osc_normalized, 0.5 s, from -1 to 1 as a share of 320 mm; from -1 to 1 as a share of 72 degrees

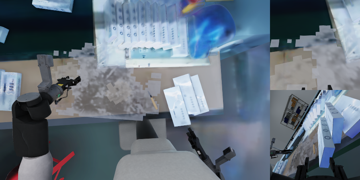R 48 -221 67, 90 42 -12, 12 -51 -85, 48. L 372 393 68, 46 -5 -88, -10 -99 1, 54. Camera 277 63 701, 2 0 -100, -5 -100 0

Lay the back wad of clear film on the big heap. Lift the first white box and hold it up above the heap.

[0.012, -0.001, -0.059, 0.012, -0.020, -0.034, -0.49, 0.073, 0.149, -0.090, -0.001, 0.006, 0.111, -0.61]
